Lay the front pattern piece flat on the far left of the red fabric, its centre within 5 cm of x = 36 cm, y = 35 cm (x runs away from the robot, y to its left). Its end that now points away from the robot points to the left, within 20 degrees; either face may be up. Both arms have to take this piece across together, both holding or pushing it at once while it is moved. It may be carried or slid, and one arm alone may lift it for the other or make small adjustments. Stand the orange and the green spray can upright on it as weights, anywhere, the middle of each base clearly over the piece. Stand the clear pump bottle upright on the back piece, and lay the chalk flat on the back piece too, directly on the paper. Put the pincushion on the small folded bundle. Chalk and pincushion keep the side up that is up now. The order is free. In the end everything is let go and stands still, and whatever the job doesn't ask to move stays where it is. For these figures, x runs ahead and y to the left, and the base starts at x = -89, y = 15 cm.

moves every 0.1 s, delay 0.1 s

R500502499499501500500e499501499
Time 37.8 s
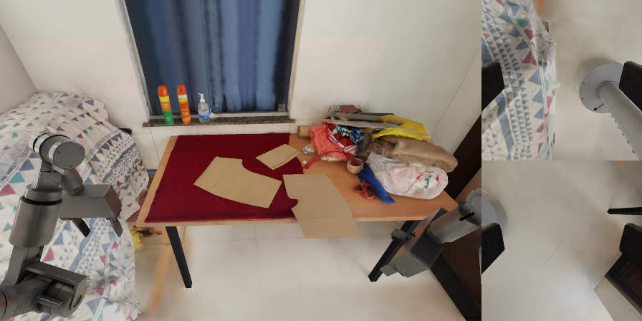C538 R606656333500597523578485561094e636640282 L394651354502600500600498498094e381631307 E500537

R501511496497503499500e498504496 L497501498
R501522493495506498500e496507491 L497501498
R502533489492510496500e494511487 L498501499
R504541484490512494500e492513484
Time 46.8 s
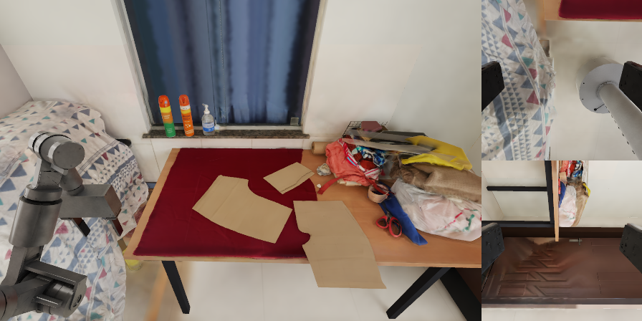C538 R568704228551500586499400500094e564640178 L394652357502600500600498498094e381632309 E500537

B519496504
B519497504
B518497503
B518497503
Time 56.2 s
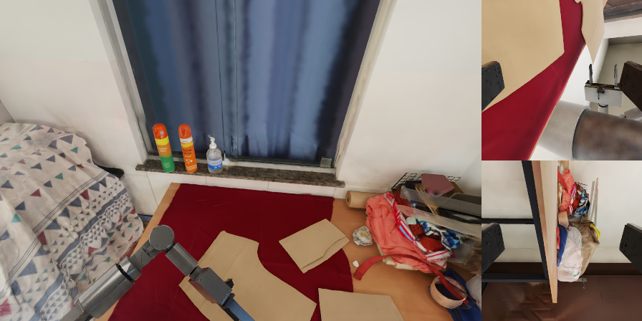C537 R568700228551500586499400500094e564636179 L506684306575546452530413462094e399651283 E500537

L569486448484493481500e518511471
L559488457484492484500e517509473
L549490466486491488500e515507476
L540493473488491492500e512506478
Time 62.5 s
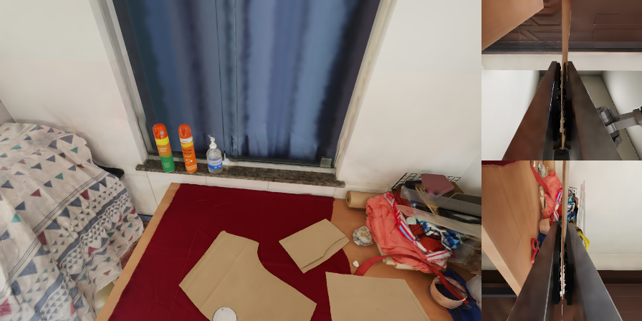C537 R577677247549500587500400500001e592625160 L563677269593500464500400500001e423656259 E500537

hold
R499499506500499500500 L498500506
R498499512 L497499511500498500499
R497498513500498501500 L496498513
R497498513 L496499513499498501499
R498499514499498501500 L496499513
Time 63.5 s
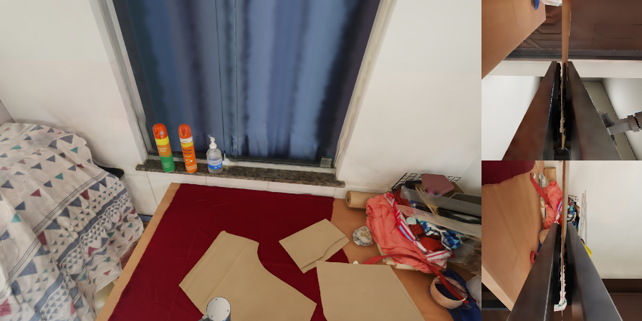C537 R575677258545502589502400501001e594627161 L560676278595501469502400501001e421656262 E500537

R497498514 L495498513
R497498514499498500500 L495499512499498501499
R496498513499497501500 L496498513
R496499513 L495499512500498500499e493499509
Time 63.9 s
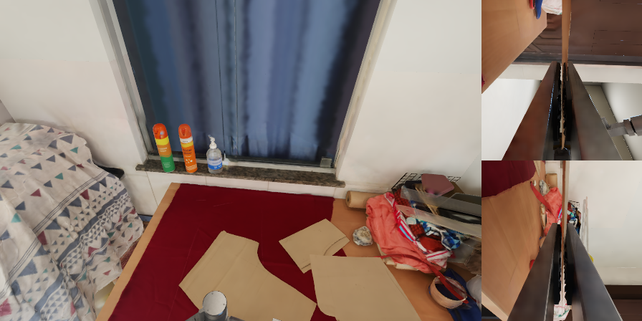C537 R574676264542504591503400503001e595628162 L559675284596502471503400502001e419656264 E500537

R497499513500498501500 L495498513500498501499e492499509
R497498514 L495499512499498501499
R496498513499498500500 L496499512
R497499513499498500500 L495498512499498501499
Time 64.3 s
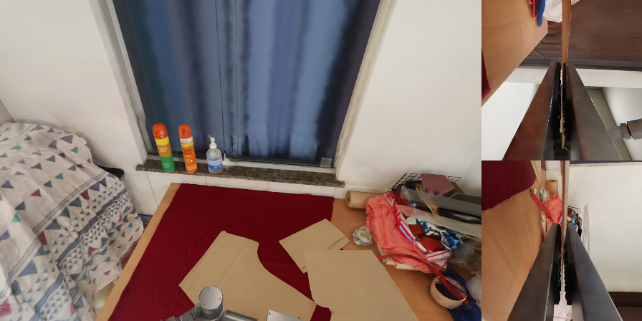C537 R573675269540505592504400503001e596629163 L557675289597503474504400503001e416656267 E500537

R496498513499498501500 L495497512
R495498513 L495498512499498501499
R496498513500498501500 L495498512
R496498513499497501500 L494499512499498501499
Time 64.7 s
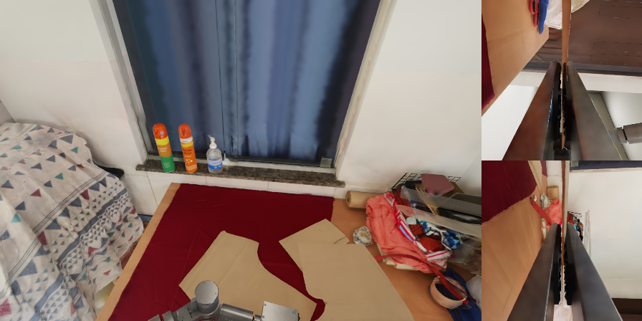C537 R571674276537506593505400505001e597630164 L554674295597504477505400505001e414656269 E500537

R496498513 L494498512
R496498513499498501500 L494498512499498501499
R496498513 L495498512
R496498513500498501500 L495498511499498501499
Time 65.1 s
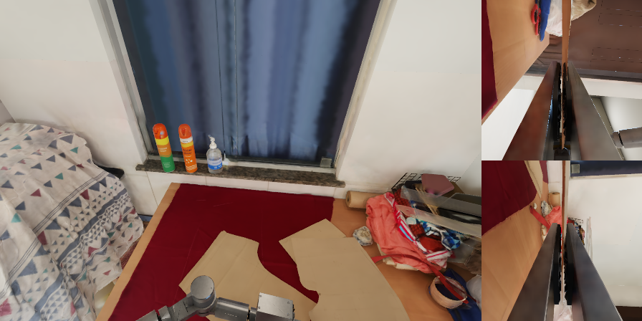C537 R569673281534508594506400506001e597631165 L552673300598505479506400506001e412655270 E500537

R495498513500498501500 L494498511
R495498513499498501500 L493498511499498501499
R495497513499498501500 L494497512499497501499
R494498512499497501500 L494498511
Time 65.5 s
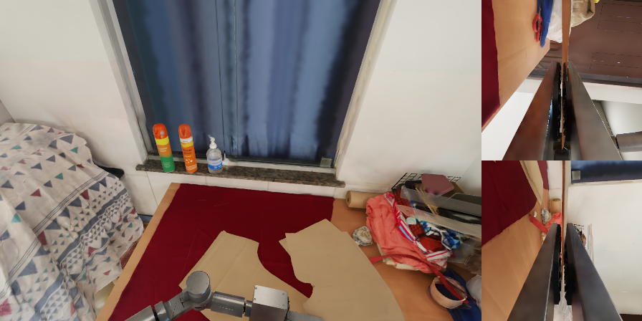C537 R567672287530509595507401507001e597632167 L549672305598506483507401507001e410655272 E500537

R495498513 L494499511499498501499e491498508
R495498513499498501500 L494498512e491498507
R495498512 L493498511499498501499
R495497512499498501500 L493497511
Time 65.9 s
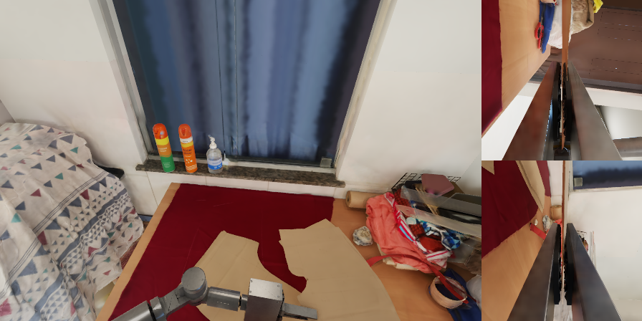C537 R565672292528511595508401509001e596633168 L547671310599507485508401508001e407655274 E500537

R494497513 L493497510499498501499
R494498512499498501500 L493498511499497501499
R494497512499497501500 L493498511499498501499
R495497512 L493497511499498501499
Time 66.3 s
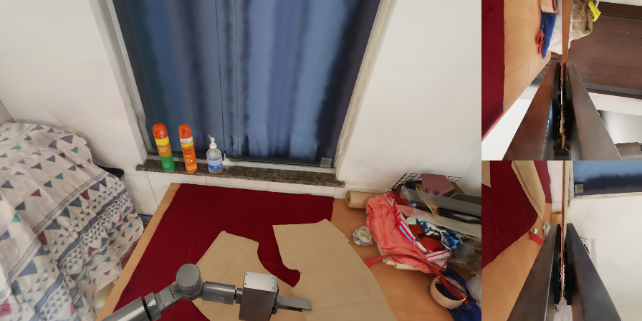C537 R563671297525513596509401511001e595634169 L544670314599508489509401510001e404654276 E500537

R494498513499498501500 L493497511499498501499
R493497513499497501500 L493498511499498501499
R494497512 L493498511499498501499
R494498512499498501500 L492497510499498501499
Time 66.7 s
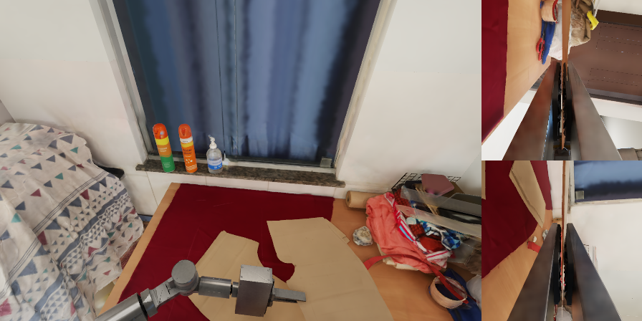C537 R561670303521514597510401512001e594636170 L541669319599509492510401511001e401654277 E500537

R493497512499497501500 L492497510499498501499
R494497512499498501500 L492498511499498501499
R493497512499498501500 L492498510499498501499
R493497512499497501500 L492497510499498501499e496501498
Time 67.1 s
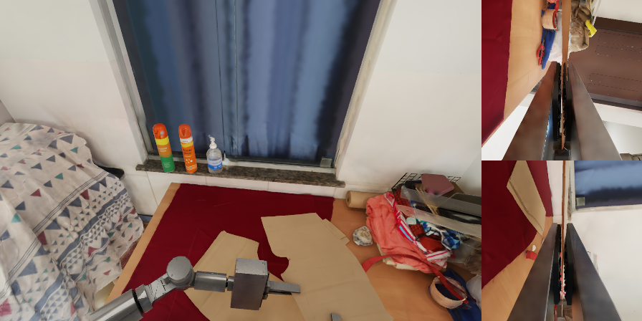C537 R558668309518516597511402514001e591637172 L538668325599511495511402514001e398653279 E500537

R494497512 L492497510499498501499e497501498
R493497512499498501500 L493497510499498501499
R493497511499498501500 L493498510499497501499
R493498511499498501500 L492498510499497501499
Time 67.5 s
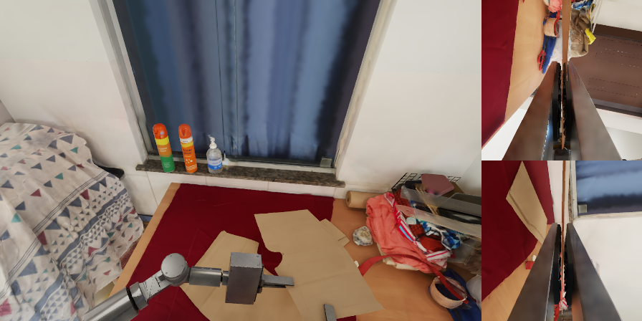C537 R555667314514517597512402516001e588638174 L534667329599512498512402515001e396653279 E500537

R493497512499497501500 L491497510499498501499
R493497511499497501500 L491497510498498501499
R493497511499498501500e484497500 L492497510499498501499
R493497512499498501500e482497501 L492498509499498501499
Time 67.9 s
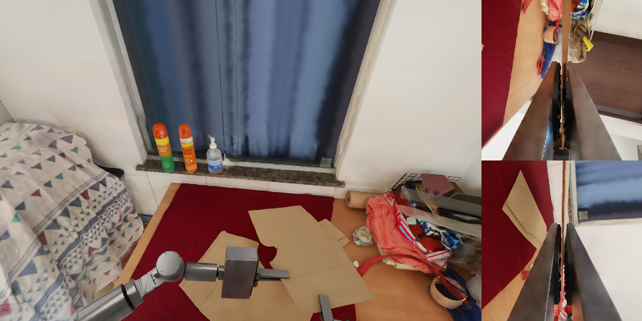C537 R552666318510519598513402517001e585638175 L531665333599513501513402517001e393652280 E500537

R493497512498498501500 L491497510498497501499
R493497511498498501500 L491497510499497501499
R493497511499498501500 L492498509499498501499
R493497511499498501500e494504507 L492497509499498501499
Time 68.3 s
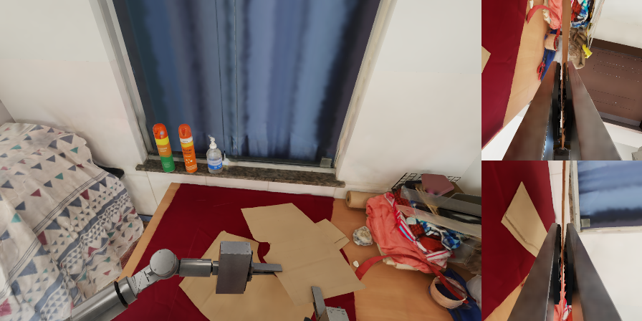C537 R549665323507521597513403520001e578637176 L527664337599515505513403520001e390652281 E500537

R492497511499497501500e497505508 L491497509499498501499
R492496511499497501500 L491497509499498501499
R492496511499498501500 L491497510499497501499
R492497511499498501500 L491497509499497501499
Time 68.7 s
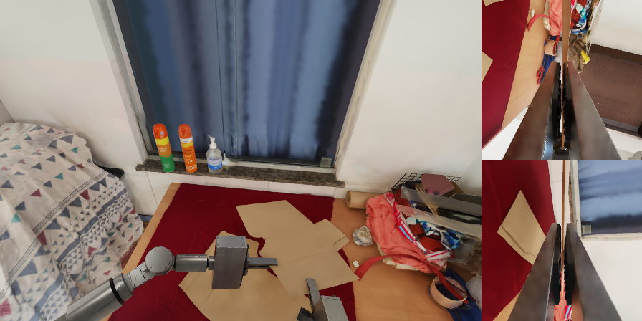C537 R545663328502523597514404523001e576640179 L523663341598516508514404522001e387651282 E500537

R492497511499497501500e509513516 L491498509499498501499
R492497512499497501500e512515518 L491498509498498501499
R493496512499498501500 L491497509499497501499
R492496511499498501500 L491497509499497501499
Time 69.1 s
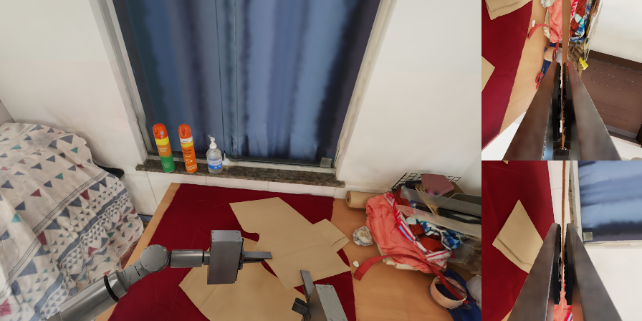C537 R543662333499525597514404524001e578644185 L520661345598518511514404524001e384650283 E500537

R492497511499497501500 L491497508499498501499
R492497511499497501500 L490497508498498501499
R492496511499498501500 L490497509498497500499
R491497511499497501500 L491497509498497500499e497501497
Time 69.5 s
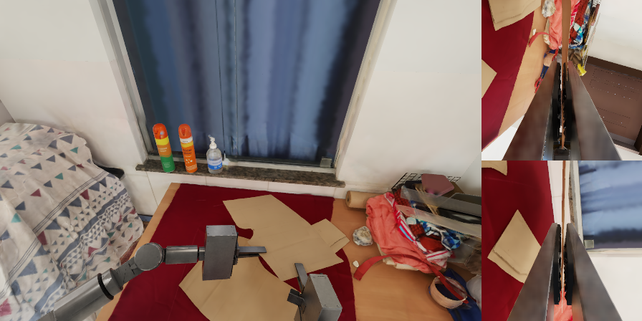C537 R539661338495526596514405527001e581649192 L516660349597519515514405526001e382649283 E500537

R491497511498497501500 L491497508498497501499
R492496511498498501500 L491498508499497501499
R492496511499498501500 L490498508499498501499
R492497511499497501500 L490497508499498501499
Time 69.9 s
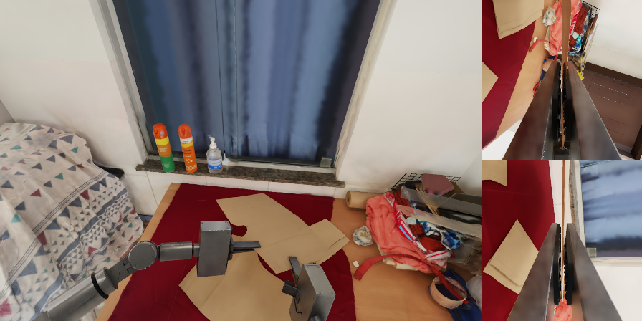C537 R536660342491529595514406530001e583653200 L512659353596520518514406529001e379649283 E500537

R491497511499497501500 L491497509499497500499
R491497511499497501500 L491498508498497500499
R491497510499497501500 L490497508498497501499
R491497510499497501500 L490497508499497501499
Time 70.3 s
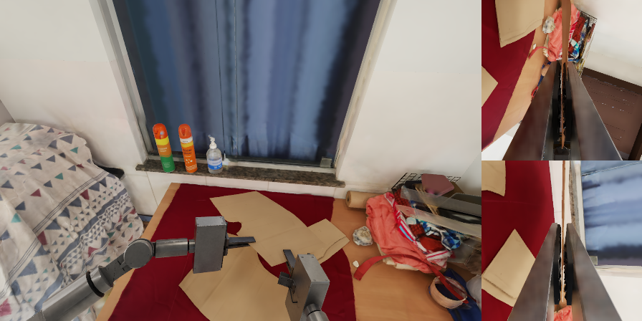C537 R532659347487530594514406532001e585656209 L508658356595521522514406532001e378649283 E500537

R491497511498497500500 L491498508499497500499
R492496511499497500500 L491498508498497500499
R492496510499497501500e498503514 L491497508498497501499
R491498510499497501500e497502515 L490498508499497501499
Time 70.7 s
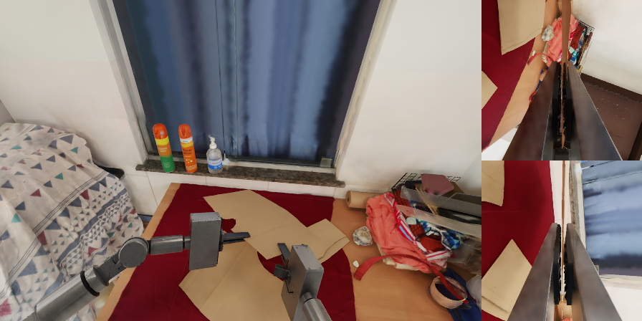C537 R528657352482532593513407534001e586658217 L504656360594522526513407534001e376649282 E500537

R491498511499497500500 L490498507499497500499
R491497511498497500500 L490498507498497500499
R491497510499497501500 L491498507498497500499
R491497510499497501500 L491498508499496500499
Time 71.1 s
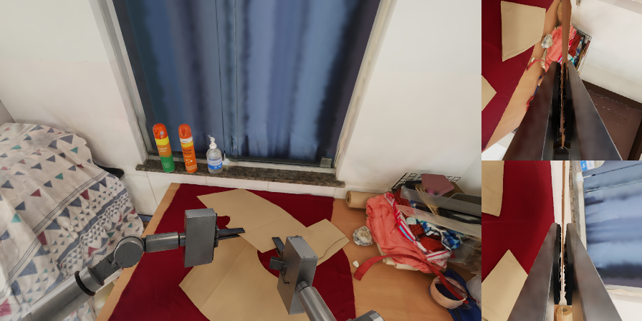C537 R525656356478534591512408537001e585659224 L500655363593523530512408537001e374649281 E500537

R491497511498497500500 L490498508499496501499
R491497511499497501500 L490498507498497501499
R491497510499496501500 L491498507498497500499
R492498510498496500500 L491499508499497500499
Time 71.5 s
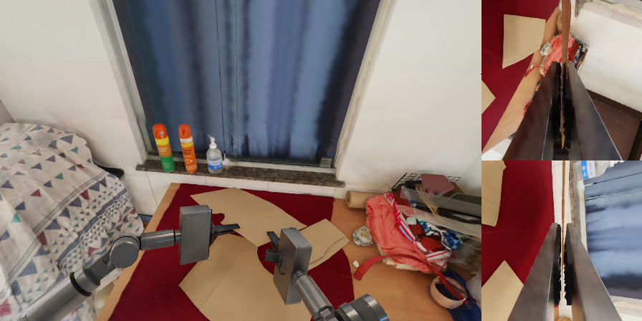C537 R521656361473535590511409539001e586660233 L496654366591525534510409539001e374649280 E500537

R491497511499497500500 L491498507499496500499
R491498511499497500500 L490498507499496500499
R491498511499496500500 L491498507499496500499
R491498511499496500500 L491499507498496500499
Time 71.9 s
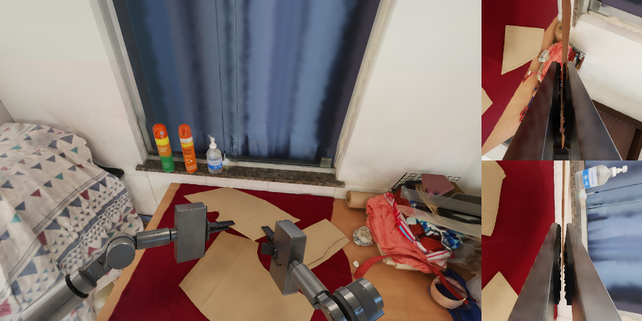C537 R517655365468537587508409542001e587660241 L492654370589525538508409541001e373650278 E500537

R491498510499496501500 L491499507498497500499
R491497511499496501500 L491499507499497500499
R491498511499497500500 L491499507499496500499
R492498511499496500500 L491499507499496500499
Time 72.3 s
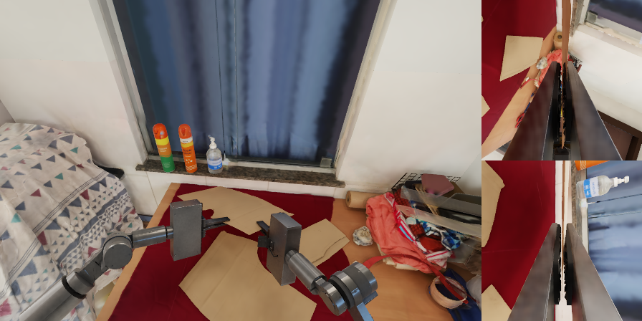C537 R513654370463538584506410544001e589660250 L488653373587526543506410543001e374650276 E500537

R492499511499496500500 L491499507499496500499
R492499511499496500500 L492500507499495500499
R491498511499495500500 L492500507499495500499
R491498511499495500500 L492500507499496500499
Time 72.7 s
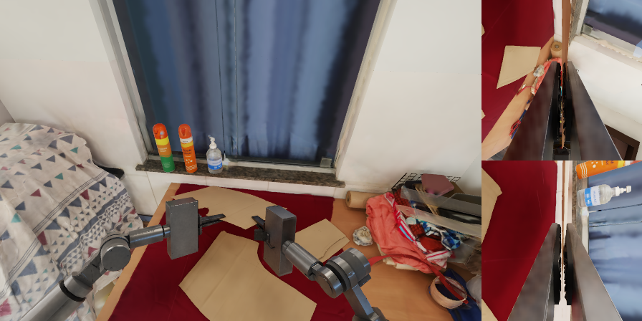C537 R509654375457540581503411546001e591658260 L483653376583527549502411545001e376652273 E500537

R492499511499496500500 L492500507499496500499
R492499511499496500500 L491500507499496499499
R491498511499496500500 L492500507499496499499
R492500512499495500500 L493500507499495500499
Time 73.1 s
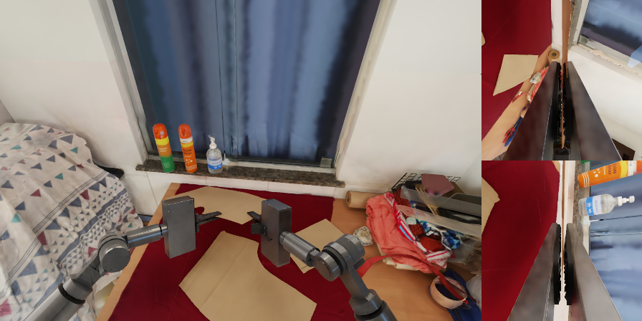C537 R506654379452541578500412547001e593656267 L480653379581527553499412547001e378653271 E500537

R493500512500495500500 L493501507499494500499
R494500512500495499500 L493502507500494500499
R493501511500495499500 L494502506500495499499e507503493
R493501512500495500500 L494502506499495499499e507503494
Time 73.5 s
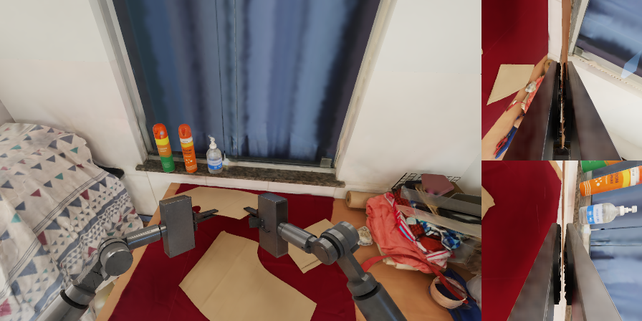C537 R503654384447542573495412547001e596653275 L477654382576527559495412547001e383655268 E500537

R493501512499494500500 L494502507499495500499
R493501512499494500500 L494502507500495499499
R494502512500495499500 L495503507500494499499
R495502512501494499500 L496504507500494500499
